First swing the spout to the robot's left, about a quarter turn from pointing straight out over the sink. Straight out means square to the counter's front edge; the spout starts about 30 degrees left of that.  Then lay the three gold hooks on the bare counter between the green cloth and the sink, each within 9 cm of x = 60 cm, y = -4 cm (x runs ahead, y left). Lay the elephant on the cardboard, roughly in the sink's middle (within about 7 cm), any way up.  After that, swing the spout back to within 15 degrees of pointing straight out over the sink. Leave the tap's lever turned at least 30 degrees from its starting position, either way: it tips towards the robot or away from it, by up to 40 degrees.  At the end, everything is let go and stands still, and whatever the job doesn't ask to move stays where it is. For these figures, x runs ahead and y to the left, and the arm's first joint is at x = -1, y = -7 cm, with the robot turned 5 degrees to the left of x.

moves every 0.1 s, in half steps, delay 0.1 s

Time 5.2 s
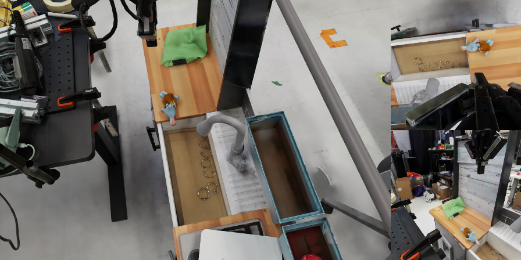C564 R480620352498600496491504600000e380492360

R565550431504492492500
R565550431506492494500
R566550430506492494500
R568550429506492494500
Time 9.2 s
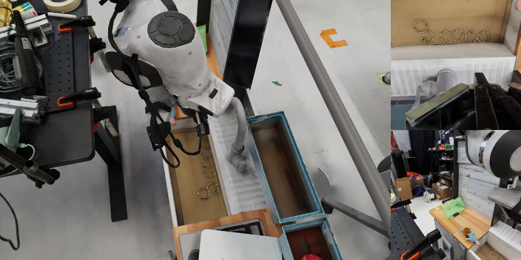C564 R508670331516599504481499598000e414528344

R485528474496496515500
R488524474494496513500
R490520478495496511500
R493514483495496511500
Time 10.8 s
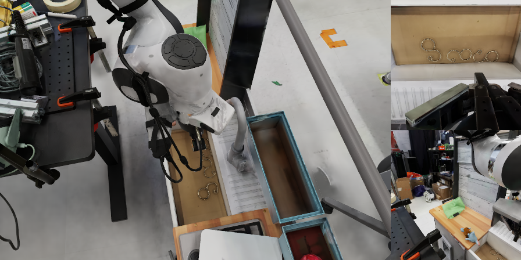C564 R503678325506600502480499598000e417534343

hold
hold
hold
hold
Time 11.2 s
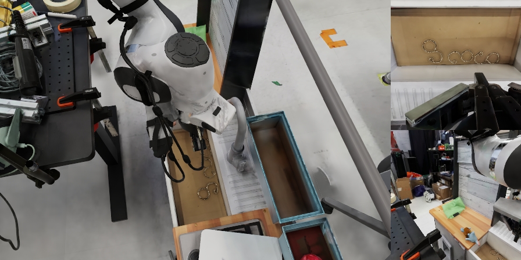C564 R503678325505600501479500598000e417534344

hold
R502516484502498499540
R505532471502494499540
R509552456501490497540
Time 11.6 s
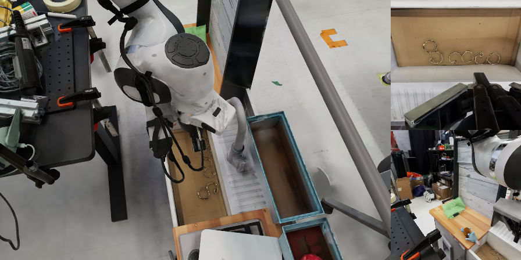C564 R503679324505600501480500598007e417535343

R511566445501486497537
R515574440502484496529
R518576437501482494520
R524576438503482493511
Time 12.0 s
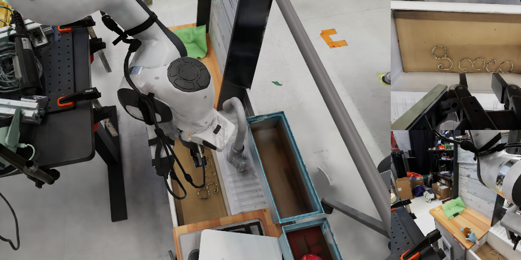C564 R503687316504600500475501597043e419542340

R526574442503482493500
R530576447504482492500
R530578451504482492500
R529582461504486492500
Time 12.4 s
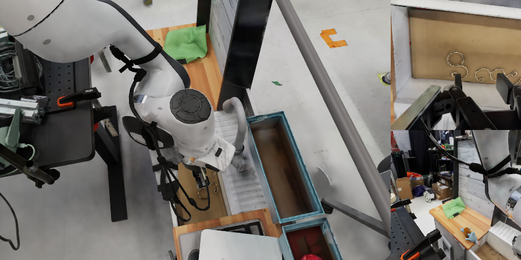C564 R504698307505600498468503595049e420554335

R528580470504488492500
R527562482506492494500
R525554491506494494500
R524546496507496496500
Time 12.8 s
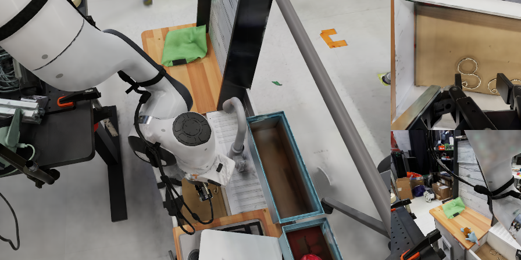C564 R506709303506600498464504593049e420567333

R522540497507496496500
R519536497507496496500
R517530496506496494500
R515522497506496494500
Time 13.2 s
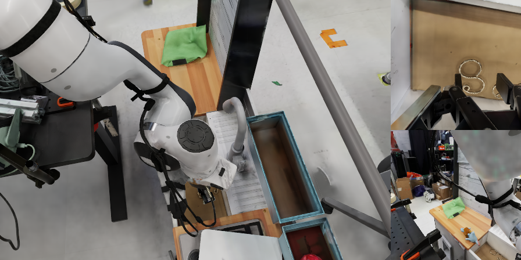C564 R507715303506600499464503593049e419574333

R513518498506496494500
R513516498507496496500
R511518498505498497500
R511518498505498497500
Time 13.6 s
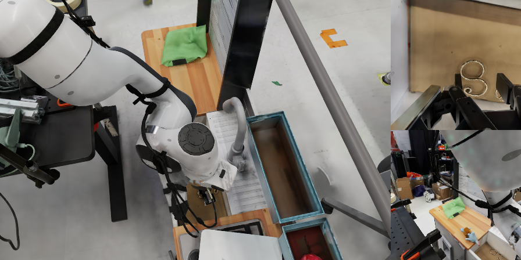C564 R508718303506600499464503593049e419579333

R509516499505498497500
R509510499505498497500
R507504500505498497500
R507500500505498497500
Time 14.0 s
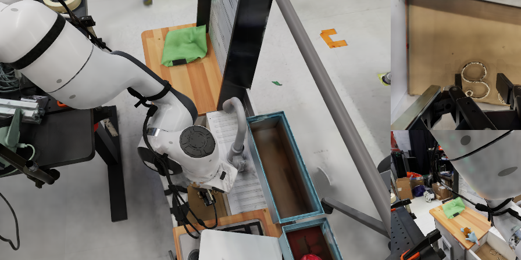C564 R509720302506600499464503593049e418582333

R506500501505498497500
R506500501505496497500
R503500501505496497500
hold
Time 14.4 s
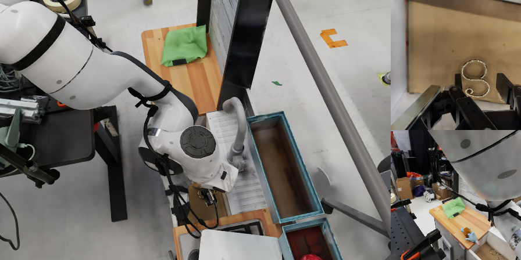C564 R509720303507600499463503593049e418582333

hold
hold
hold
R502500503
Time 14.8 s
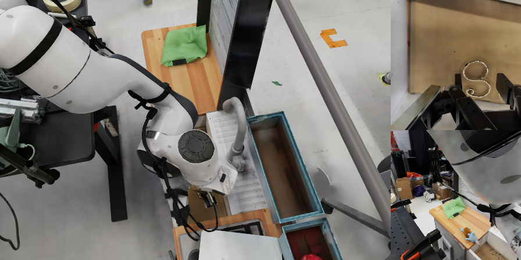C564 R509720302508600501462502593049e418582332

hold
hold
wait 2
R503510501500500500508
R504520499500500500508
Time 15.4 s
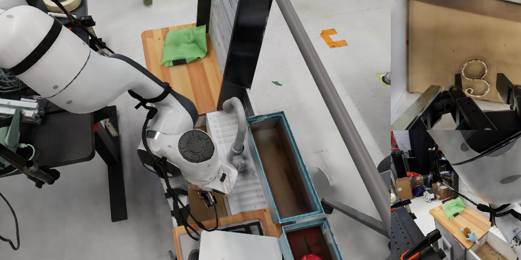C564 R509720302508600501462502593050e417583332

R506528501500500500506
R506532501
R508532502
R509530503
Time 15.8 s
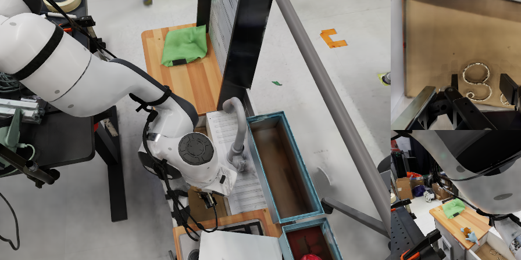C564 R509724302508600502462501593057e417587333

R509526503
R507524503
R505516504
R499516503
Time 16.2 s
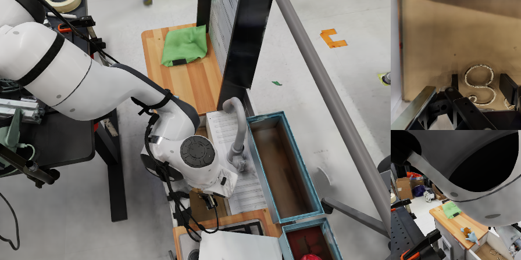C564 R511726302508600502463502593057e415593334

R496514505
R493514504
R492514506498500501460
R492516506499500503460
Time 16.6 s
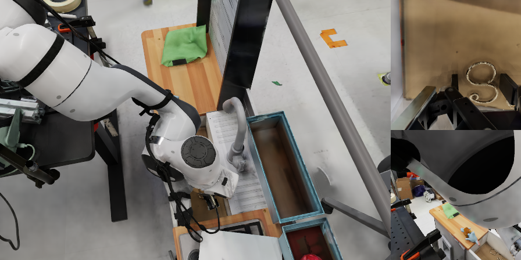C564 R511726302509600502463502593056e415594334

R489516505499500503460
R500500500500500500460
R500500500500500500464
R500500500500500500465
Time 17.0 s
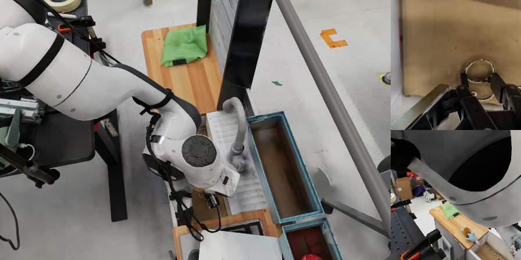C564 R512726303509600502463502593036e415594334

R500500500500500500465
R500500500500500500514
hold
hold
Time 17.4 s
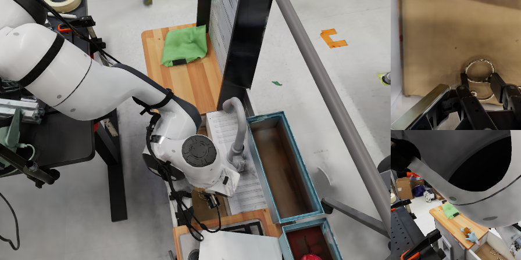C564 R512726303509600502463502593038e415594334

R500500500500500500495
R500498500500500500486
R500498500500500500487
hold
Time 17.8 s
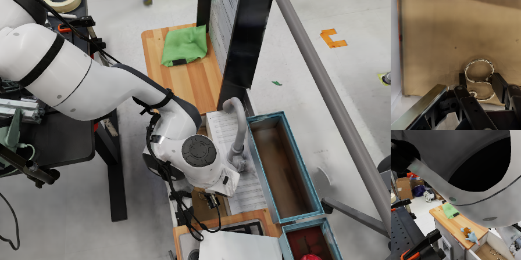C564 R512726303509600502463502593038e415595334

hold
hold
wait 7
R497500499500500500464
R497500499500500500464
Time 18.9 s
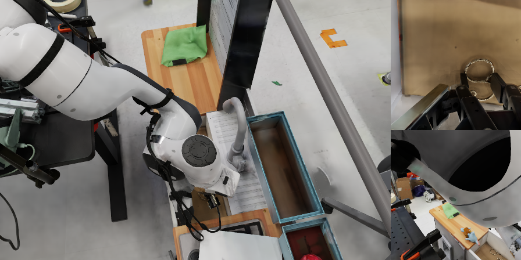C564 R512726303509600502463502593036e415595334

R497502499500500500465
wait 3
R492482498
R484462498
R473430510
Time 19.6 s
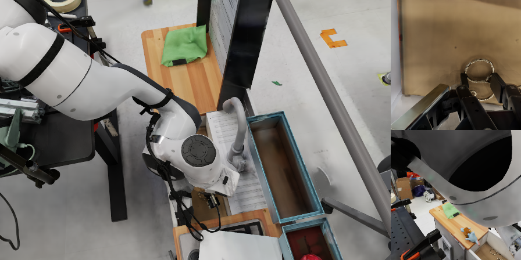C564 R512726303510600502463502593036e415592334

R468398524502500499490
R466376554504500495490
R457370584507500496490
R435384615512502497490
